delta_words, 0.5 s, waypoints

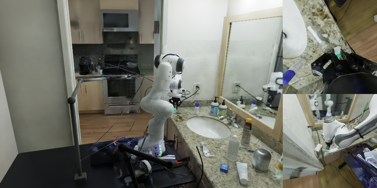R 334 685 1717, 0 100 0, -88 0 47, 29. Camera 744, 0 30 95, 100 0 0

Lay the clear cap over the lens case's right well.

R down 9 away 7 tipaway 0 close 28
